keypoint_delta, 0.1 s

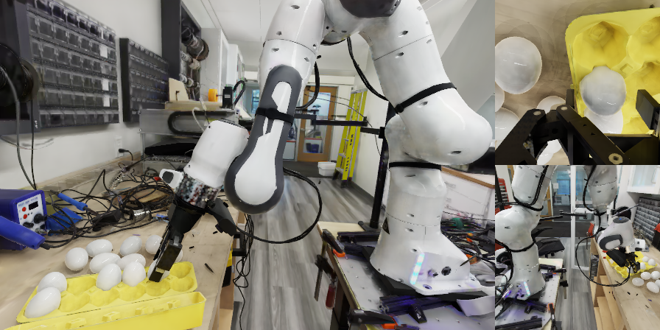R -176 335 467, -42 90 -11, 23 -1 -97, 64. Camera 383, 1 21 98, 100 -5 0

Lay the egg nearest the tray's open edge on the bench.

R499499502497499506500500497
